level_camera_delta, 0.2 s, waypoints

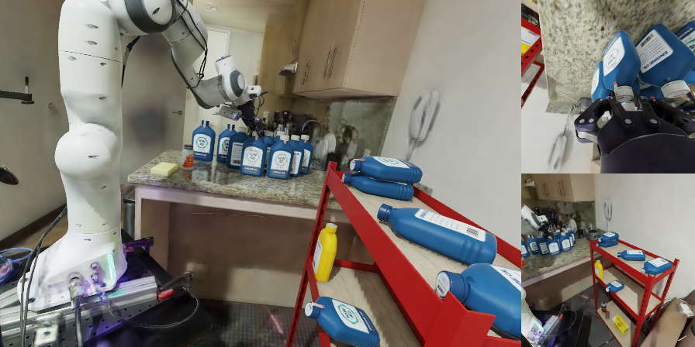R 8 146 1157, 49 78 38, -58 -4 82, 40. Camera 342, 4 27 96, 99 -15 0

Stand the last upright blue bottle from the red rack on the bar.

R499503502500499500461
